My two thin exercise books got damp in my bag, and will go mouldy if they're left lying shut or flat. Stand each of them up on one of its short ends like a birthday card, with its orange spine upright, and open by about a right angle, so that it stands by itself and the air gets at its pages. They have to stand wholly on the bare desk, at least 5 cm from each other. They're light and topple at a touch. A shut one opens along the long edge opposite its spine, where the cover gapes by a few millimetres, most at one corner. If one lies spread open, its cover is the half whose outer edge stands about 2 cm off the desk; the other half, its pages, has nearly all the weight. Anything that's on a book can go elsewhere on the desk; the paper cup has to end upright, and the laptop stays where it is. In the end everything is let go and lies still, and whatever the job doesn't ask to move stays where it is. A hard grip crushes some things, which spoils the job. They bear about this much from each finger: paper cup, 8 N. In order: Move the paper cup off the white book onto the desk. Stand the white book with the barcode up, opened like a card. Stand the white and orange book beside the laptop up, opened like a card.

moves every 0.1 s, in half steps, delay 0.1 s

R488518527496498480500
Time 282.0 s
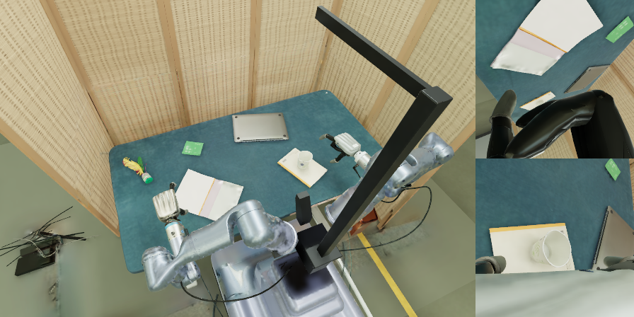C553 R595747445431571512458447573099e660680394 L438743379539571560453459578096e446681300

R473536556491494459500
R459532553488492455500
R457526536488494455500
R454522518486496455500
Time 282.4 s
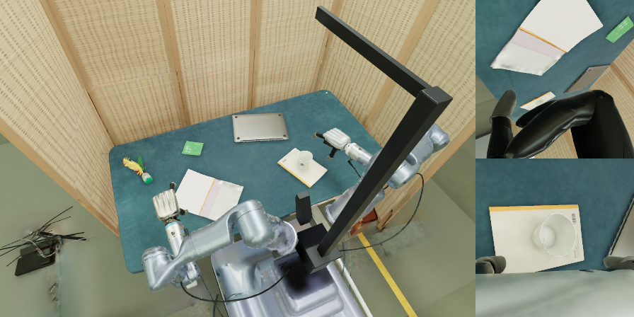C553 R588755455462592504439472574099e653672405 L438743379539571560453459578096e446681300

R453518510486496455500
R451522504485498459500
R453526504485500463500
R470516499490500481500
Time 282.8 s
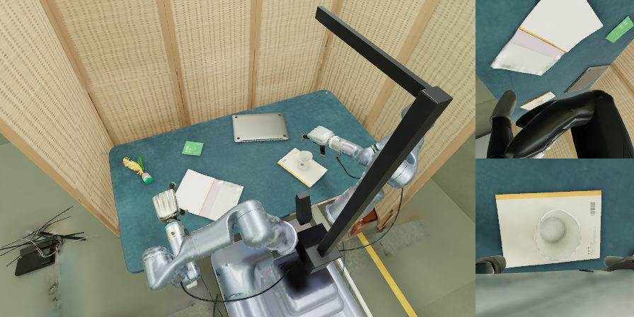C553 R580759457490599495433497574099e644666414 L438743379539571560453459578096e446681300

R484504497
hold
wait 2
R500528500
R500554500
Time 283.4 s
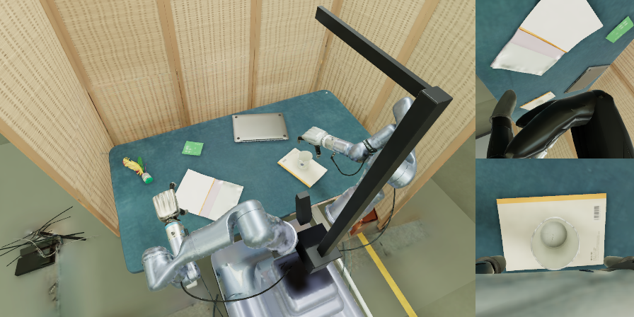C553 R579761457490599495433498574099e639668417 L438743379539571560453459578096e446681300

R500562496500500498495
R498554496500500498495
R496542498500500500495
R498536498500500500495
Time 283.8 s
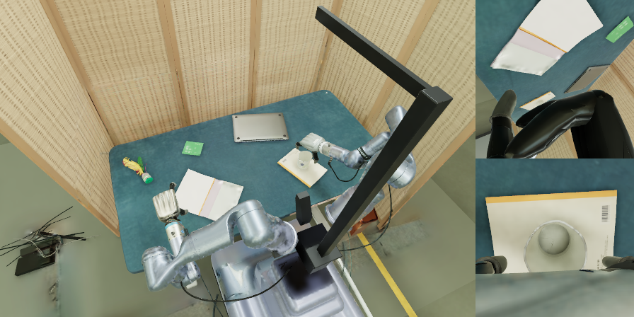C553 R579772456491599494434498575095e638676417 L438743379539571560453459578096e446681300

R500522498500500500495
R500508498500500500495
R500500500500500500495
R500500500500500500495
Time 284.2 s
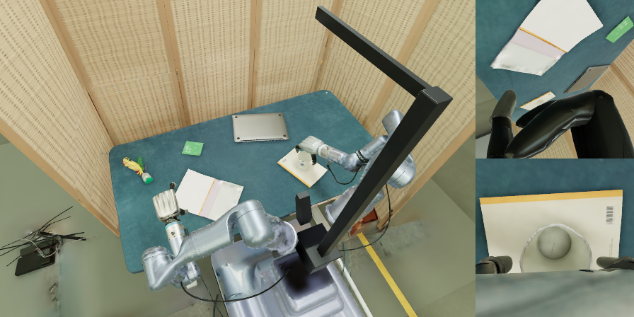C553 R579775456491599494434498575087e637679417 L438743379539571560453459578096e446681300

R500500500500500500495
R500500500500500500495
R500500500500500500495
R500500500500500500495
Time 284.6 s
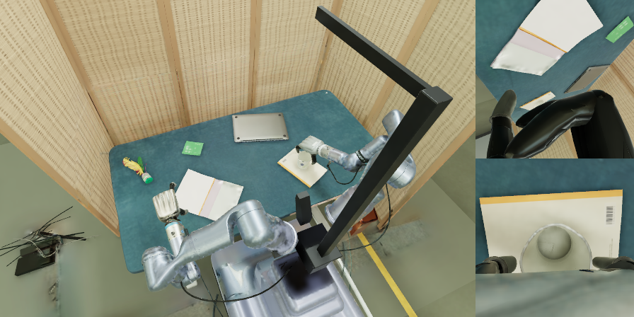C553 R579775456491599494434498575079e637679417 L438743379539571560453459578096e446681300

R500500500500500500495
R500500500500500500495
R500500500500500500495
hold
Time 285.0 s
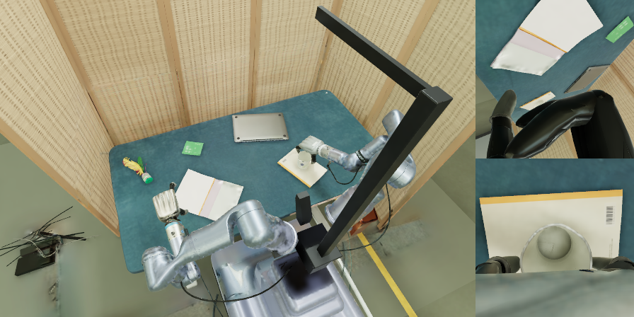C553 R579775456491599494434498575070e637680417 L438743379539571560453459578096e446681300

hold
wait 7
R500500500500500500495
R500500500500500500495
hold
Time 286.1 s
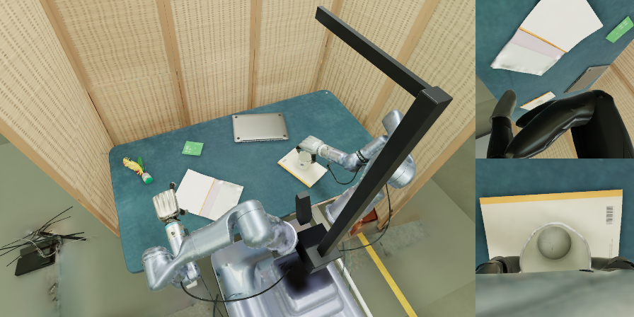C553 R579775456491599494434498575065e637680417 L438743379539571560453459578096e446681300

hold
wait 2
R500500500500500500495
R500500500500500500495
hold
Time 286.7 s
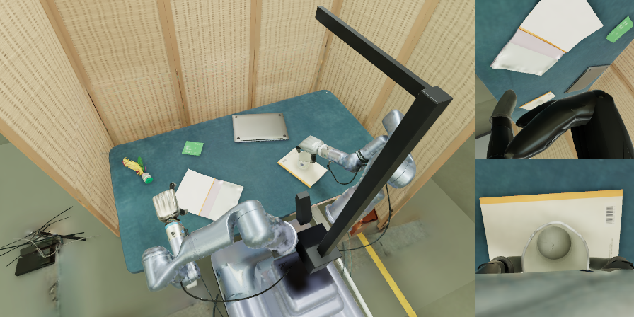C553 R579775456491599494434498575060e637679417 L438743379539571560453459578096e446681300

hold
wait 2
R500478500
R500454500
R498440504
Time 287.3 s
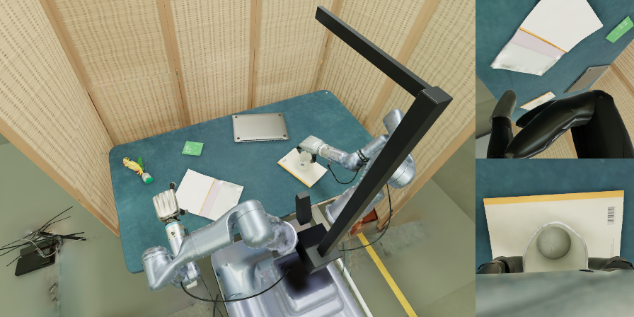C553 R579771456491599494434499575060e638676417 L438743379539571560453459578096e446681300

R498440504
R500464504
R500486504
hold
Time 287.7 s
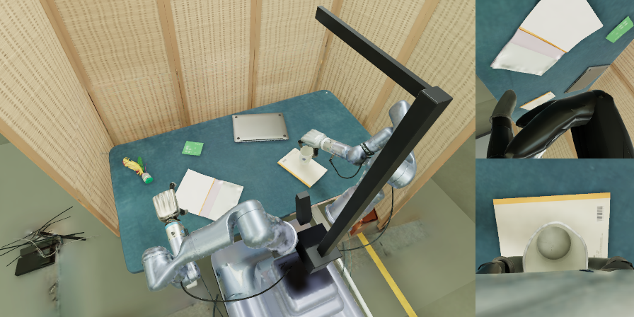C553 R579764456491599494434498575060e639669417 L438743379539571560453459578096e446681300

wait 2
R535484519500514500500
R573468540500530500500
R597468559502540498500
R600480557502540498500
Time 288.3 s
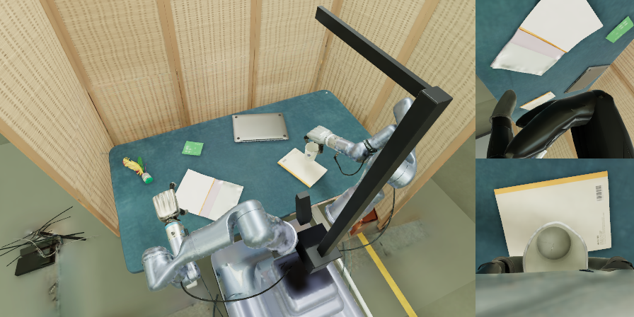C553 R590759463490599496447499585060e641665416 L438743379539571560453459578096e446681300

R600496555500540500500
R602506557500540500500
R598522555500538498500
R594532554502538498500
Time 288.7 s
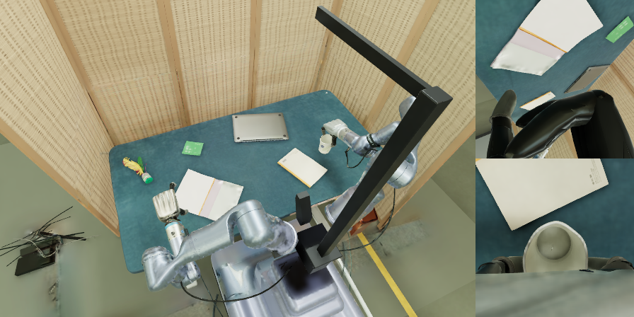C553 R610761474490599499473499596060e642664415 L438743379539571560453459578096e446681300

R580550545500534500500
R571560538500528500500
R544560522500518500500
R525556510500510500500
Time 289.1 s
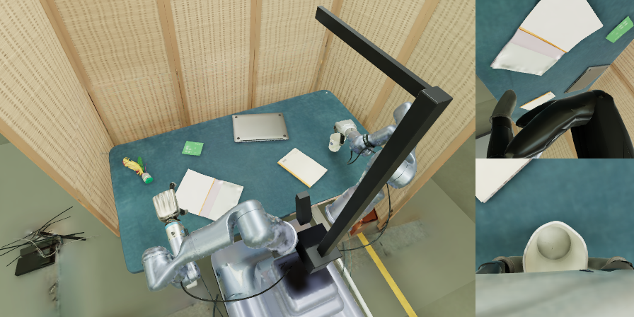C553 R625772482490599502493498600060e641673415 L438743379539571560453459578096e446681300

R508542501
R504528498
R502512500
R502506500
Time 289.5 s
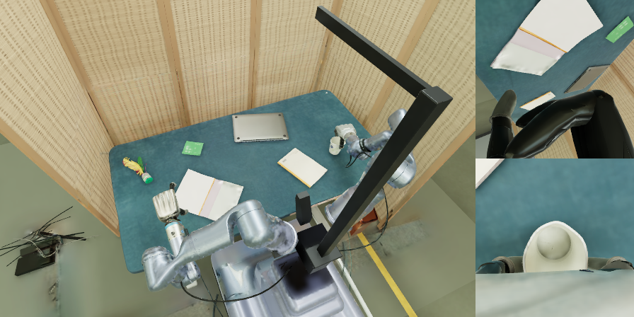C553 R625777482490599501494498600060e640678415 L438743379539571560453459578096e446681300

hold
hold
hold
hold
R500500500500500500531
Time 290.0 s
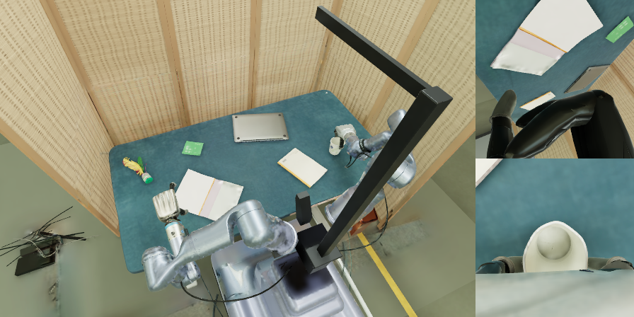C553 R625777482490599501494498600060e640678415 L438743379539571560453459578096e446681300

R500500500500500500531
R500500500500500500516
hold
hold
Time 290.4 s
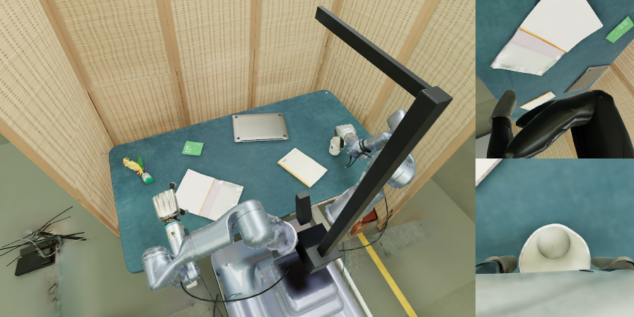C553 R625777482490599501494498600079e640677415 L438743379539571560453459578096e446681300

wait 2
R502480498500500500513
R504460498500500500513
R506440503500500500508
R502432504
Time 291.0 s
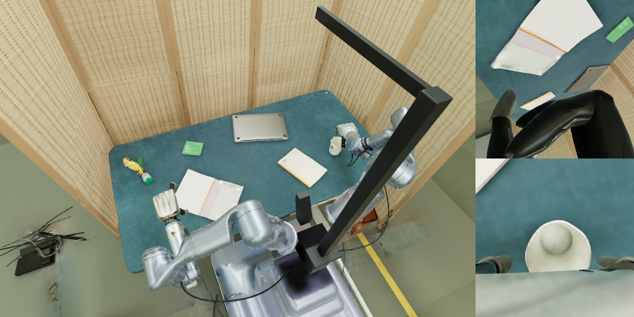C553 R626769481490599500494499600090e642670415 L438743379539571560453459578096e446681300

R500424504
R500418504
R454442496495522510500
R411470488490542519500
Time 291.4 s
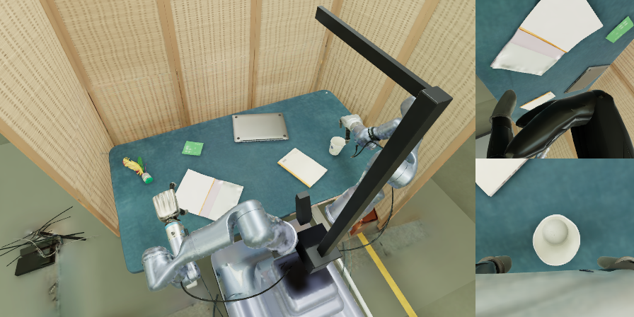C553 R626757482489599501501500600090e640661416 L438743379539571560453459578096e446681300

R395494465484546527500
R420498453480548526500
R447506439476548526500
R455510434474544526500
